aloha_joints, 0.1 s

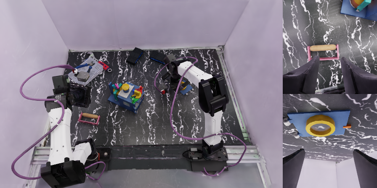R joints 23 118 92 -56 12 -105, 427 -198 76, 21 -15 -97, 78 62 7, 85. L joints 13 55 59 -58 17 21, 228 315 205, 62 -17 -77, -26 -97 0, 36. Camera -178 29 962, 50 1 -87, -1 -100 -1
[0.221, 0.958, 1.031, -1.005, 0.300, 0.375, 0.42, 0.403, 2.062, 1.613, -0.983, 0.216, -1.834, 0.99]

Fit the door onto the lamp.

[0.221, 0.958, 1.031, -1.005, 0.300, 0.375, 0.42, 0.402, 2.087, 1.572, -0.991, 0.252, -1.838, 1.00]
